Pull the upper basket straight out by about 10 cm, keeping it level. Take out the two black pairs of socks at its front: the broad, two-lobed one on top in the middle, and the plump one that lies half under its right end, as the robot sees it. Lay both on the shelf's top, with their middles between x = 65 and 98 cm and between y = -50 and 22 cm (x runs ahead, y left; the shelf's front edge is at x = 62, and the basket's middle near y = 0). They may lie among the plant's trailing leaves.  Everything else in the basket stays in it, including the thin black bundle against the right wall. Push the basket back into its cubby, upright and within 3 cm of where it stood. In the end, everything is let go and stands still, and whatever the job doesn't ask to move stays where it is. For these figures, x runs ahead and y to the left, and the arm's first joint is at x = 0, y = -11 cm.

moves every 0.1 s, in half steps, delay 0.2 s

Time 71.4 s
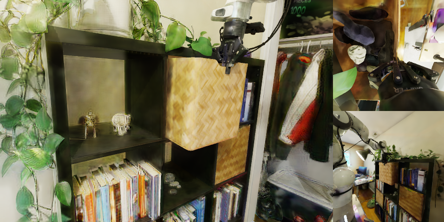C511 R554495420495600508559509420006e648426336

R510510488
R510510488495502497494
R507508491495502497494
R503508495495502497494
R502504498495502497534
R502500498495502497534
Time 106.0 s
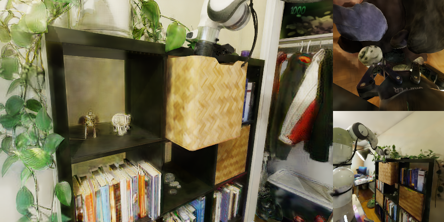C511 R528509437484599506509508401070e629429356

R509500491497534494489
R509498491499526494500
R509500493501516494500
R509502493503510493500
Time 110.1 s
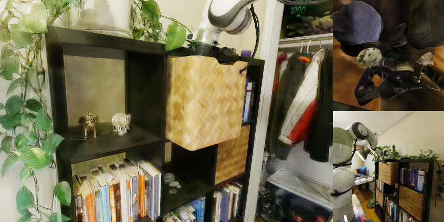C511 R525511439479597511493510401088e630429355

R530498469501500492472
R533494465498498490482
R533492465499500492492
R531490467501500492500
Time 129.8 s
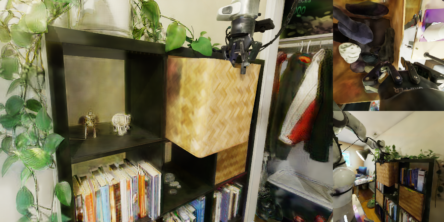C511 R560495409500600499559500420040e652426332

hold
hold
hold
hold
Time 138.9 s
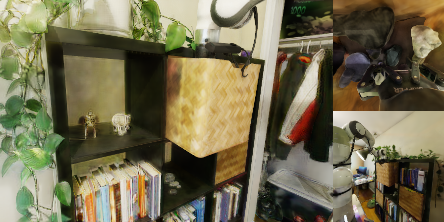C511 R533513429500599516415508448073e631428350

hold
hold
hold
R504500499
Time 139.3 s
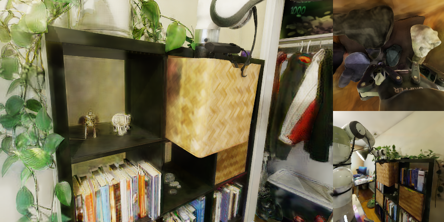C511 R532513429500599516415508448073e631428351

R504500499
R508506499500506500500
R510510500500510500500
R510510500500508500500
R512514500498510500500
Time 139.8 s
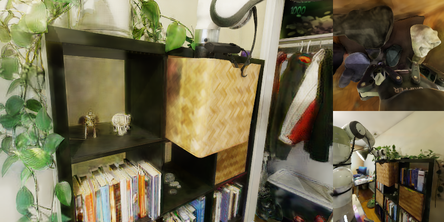C511 R533513429500599516414508449073e631428351

R514518502498512502500
R514518502498510502500
R514520502500506502500
R515522504
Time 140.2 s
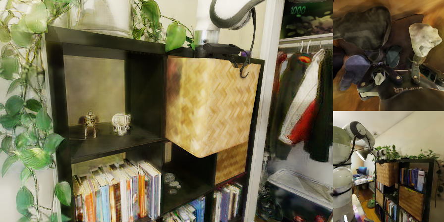C511 R533515429500599516412507454073e631428351

R513526504
R513530504
R513530504
R513532506
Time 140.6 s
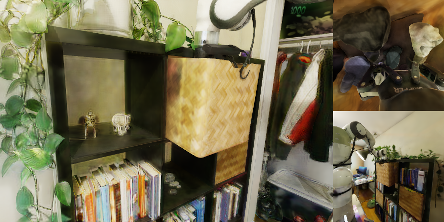C511 R533515429500599515411507455073e630428351

R513530506
R513530506
R513530506
R513530506
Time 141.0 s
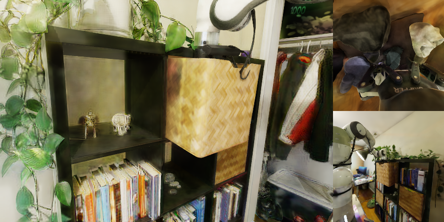C511 R533515429500599515411507455073e631428351

R513528504
R515528506
R513528504
R513528504
R513512504498500502500
R512496502497500505500
R517496503495500507491
R519496503494500511491
R521500505493500509493
R525508506495498509500
R523512503497498507500
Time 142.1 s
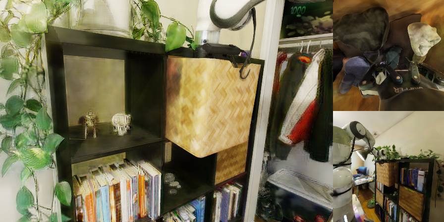C511 R533515429498599514410505456064e631428351

R520516501497498507500
R520518499499498506500
R520520499499498506500
R520518499
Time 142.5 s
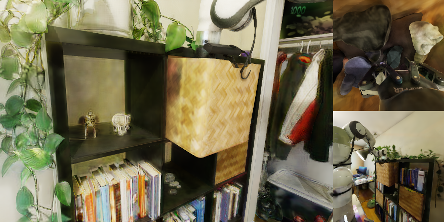C511 R533515430497599513410503456064e631428351

R520516499
R520516499
R520514499
R520514499
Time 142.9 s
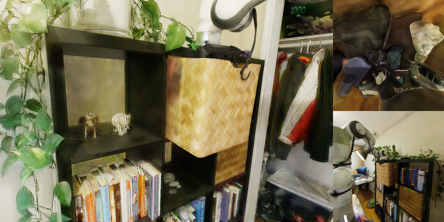C511 R533515430496599513410502456064e631428351

R520514497
R518514497
R518512497
R518512497
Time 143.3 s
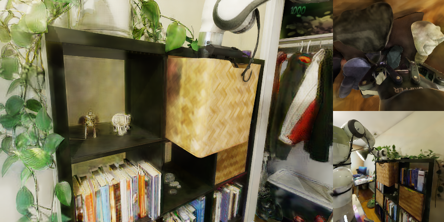C511 R533516430493599513410500456064e632427350

R516512498
R516512496
R514512496
R514512496
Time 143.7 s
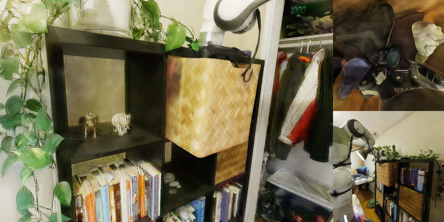C511 R534516430493599513410500456064e633427350

R514512496
R514512496
R515502494
R515492494496500501500
R517488491494500501494
R517484491496500499494
R515486490498500498495
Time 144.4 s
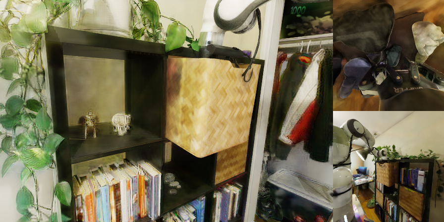C511 R534515430493599513410499456063e633427349

R515490490
R510492488
R508494489
R506496489
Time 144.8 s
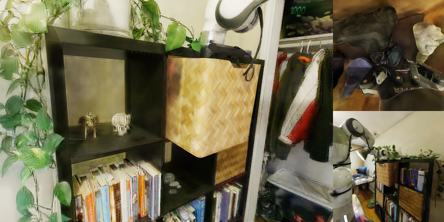C511 R535515430492599512410498456058e633427349

R506500489
R504502489
R504506489
R505508491
R505512491
R503510491
R502510490
R500508490
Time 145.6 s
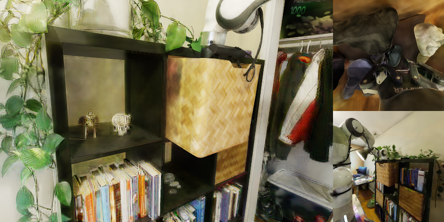C511 R536515430493599512410499456058e634427348

R498506488
R498504488
R498504488
R496502488
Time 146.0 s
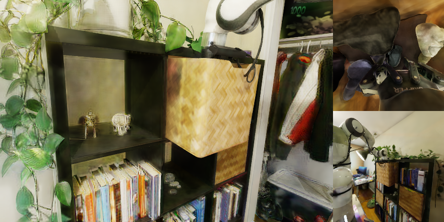C511 R537516430493599512410499457058e634427348

R496502490
R496502490
R496502490
R496500490
R496500490
R495500493
R493500495
R493500495
R493498497
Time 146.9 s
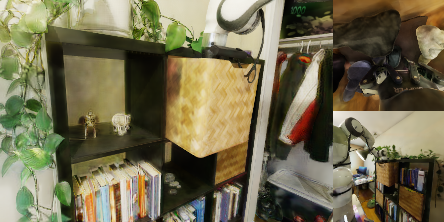C511 R537517429493599512410499456058e634427348

R493498497
R496502501
R499504506
R501506506
R501506506498500500460
R501506506498500500460
R501506508498500500460
R501506508498502500460
R501510508498502500460
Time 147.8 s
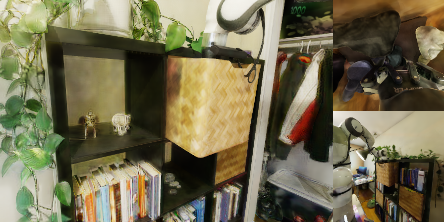C511 R537516429493599512410499455050e634427348

R501514508498502498460
R504514514498502498460
R506516513498502498465
R506518515497502496468
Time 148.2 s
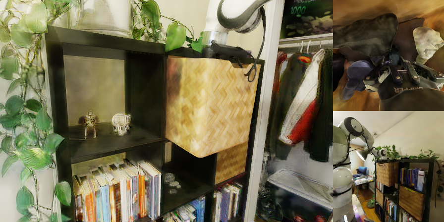C511 R536515428492599512411498455033e634427347

R506520515497502496468
R506520515497502496468
R506520515
R506520515
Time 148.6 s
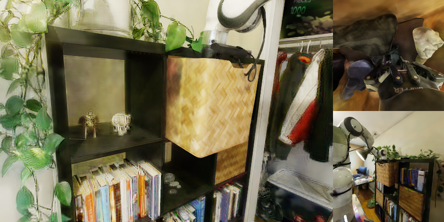C511 R536515428492599512411498455031e635427347

R506520515
R506520515
R506520515
R506520515
R506520515
R506520515
R506520515
R506520515
R506520515
R506520515
R504512510
R501504504
R497498505
R494492503
R490482504
R489474506
R487464510
R486454514
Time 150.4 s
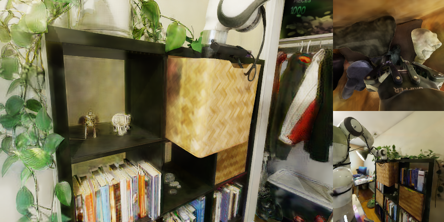C511 R536515427492599512411498454031e634427347

R487446518
R487442518500506500490
R491444518500506500490
R495446517498506500490
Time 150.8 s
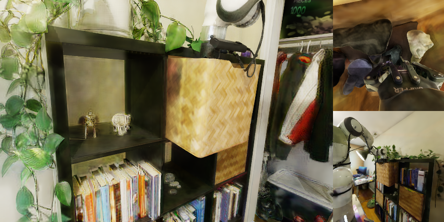C511 R534511426493599511411499454031e634427347

R499452518498506498490
R501456520500506498490
R503464522500506498490
R503472522500506498490
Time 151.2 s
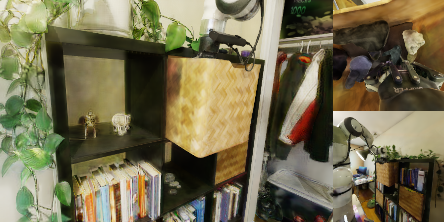C511 R533506425492599511411498454031e634427346

R503476522500506498490
R503478522500506500490
R503478522500506500490
R503478522500506500490
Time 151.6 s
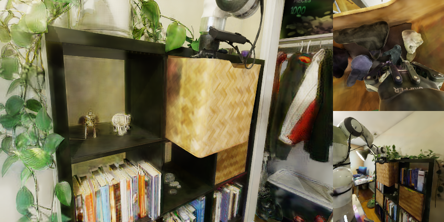C511 R533505425493599510411498454031e634427346

R503482522500506500490
R503488520
R502496514
R499504508
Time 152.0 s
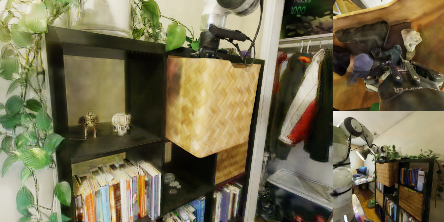C511 R533502427492599511411498455031e634427347

R499506504
R498504502
hold
hold
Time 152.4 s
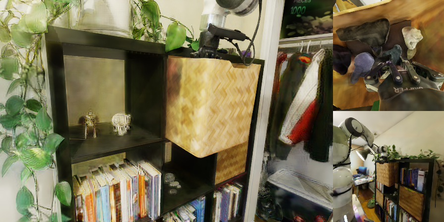C511 R534502428493599510410498456031e634427348

hold
hold
hold
hold
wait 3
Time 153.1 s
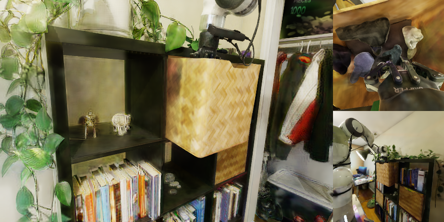C511 R533502428493599510410498456030e634427348

hold
hold
hold
hold
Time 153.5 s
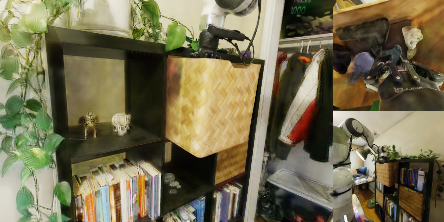C511 R533502428493599510410498456030e634427348

hold
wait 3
R504476499
R504452499
R504428499502498502490
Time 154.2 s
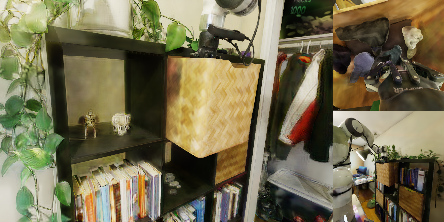C511 R533502428493599511410498456030e634427348

R506412499
R507400503503494504490
R509394505505492503490
R507392509505488503490
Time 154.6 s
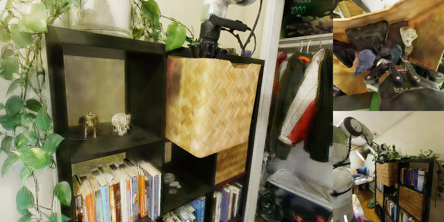C511 R534492428492599512410498456030e635427346

R510390511505488503490
R507392517505486503490
R506392523507484503490
R504396536507482503490
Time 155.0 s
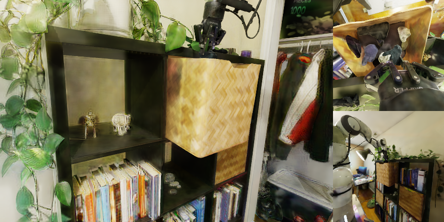C511 R535476428489598516411498454030e636426344

R501400546509482503490
R494422568506482501490
R487442587506482501490
R482470582502484500490
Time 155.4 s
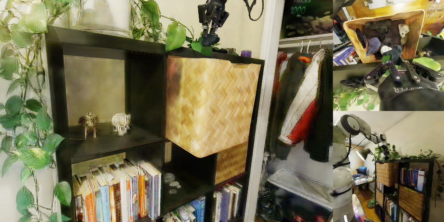C511 R536459431486597521414499448030e636426345

R476492593500486500490
R474502597500486500490
R475506587500488498490
R476506593502488500490
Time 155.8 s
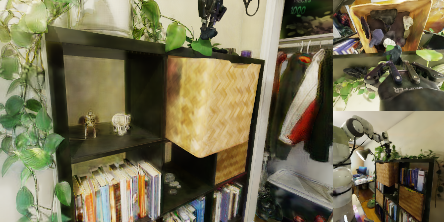C511 R536453442484596524417500445030e633428351

R474506597502486500490
R477504587502488500490
R476506593502486500490
R474508597502486500490
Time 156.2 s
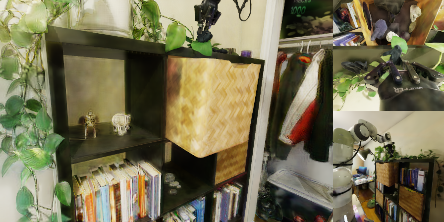C511 R534454454484595525419501442030e628430360

R477508585502488500490
R475518587502488500490
R476524581500488500490
R478524568500488500490
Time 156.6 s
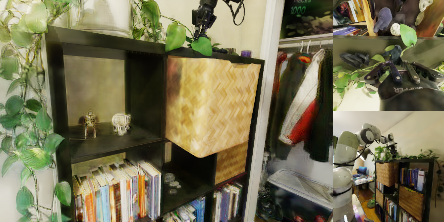C511 R533454466483595527420502440030e624434368

R480532556500488500490
R480534543500490500490
R483534535500490500490
R483532531502490500490
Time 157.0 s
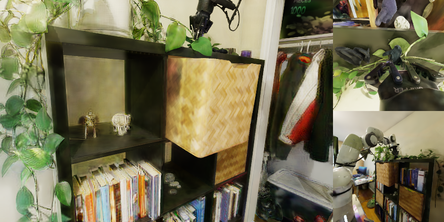C511 R531458474482595526422502438030e620438375

R482526527502490500490
R482524525502492502490
R483524523504492501490
R483526521504494501490
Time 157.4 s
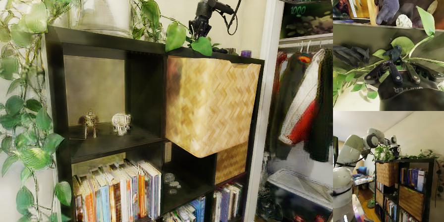C511 R531461476482595525423503437030e619439377

R487530518502494502490
R488532516502494500490
R490528514502494500490
R490526512502494500490
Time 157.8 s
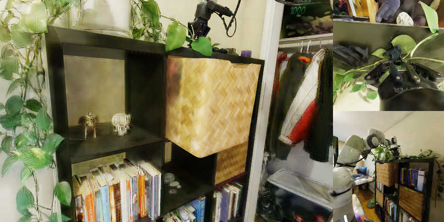C511 R530462478482595526423502436030e619440377

R490526512502494500490
R492526511502494500490
R492526511502494500490
R492526511502494500490
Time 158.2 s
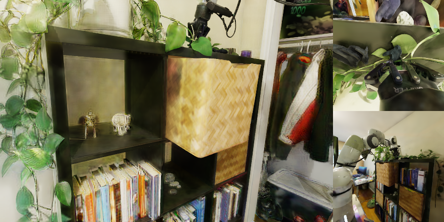C511 R530463478481595526423502436029e619440377

R493526507
R496526503
R498526500
R498526500
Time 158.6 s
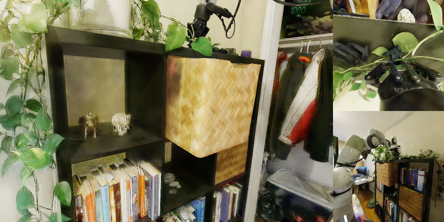C511 R529463479480594527424503435029e619440377

R498526500
R498518500497498496530
R498512500497498496530
R506476487497498496530
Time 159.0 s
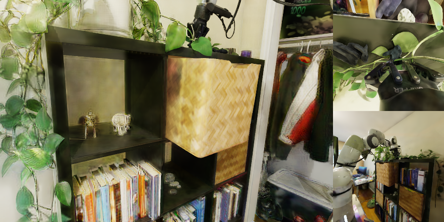C511 R529463479480594528424503435029e619440377

R512442476497498496529
R525438450498498498540
R529442429502498502539
R534460416503498504529
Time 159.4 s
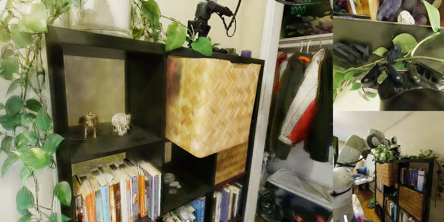C511 R531460478481594527424503435054e620439376

R541484401503500504520
R548500393503502506510
R556514392503504506500
R550516415501504506500
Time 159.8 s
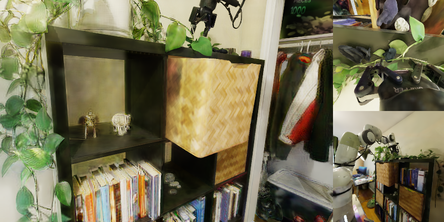C511 R533454469480594529425504435088e625434368

R552518415501504506500
R551518413501506508500
R552518405504506510500
R541512423503504508500
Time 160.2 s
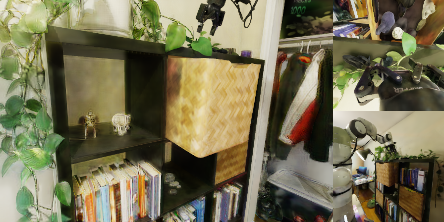C511 R539455458479593531424505435088e633428354

R544512418504504510500
R543512414504506510500
R546514406504506512500
R537508424502504510500
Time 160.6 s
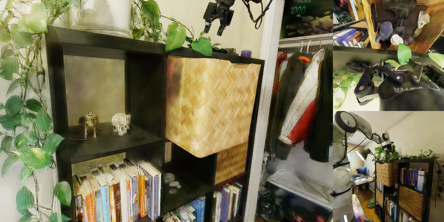C511 R545457448478592533424505436088e640426341

R536508420502504510500
R536508416504504512500
R538510405504504512500
R529506423502504512500
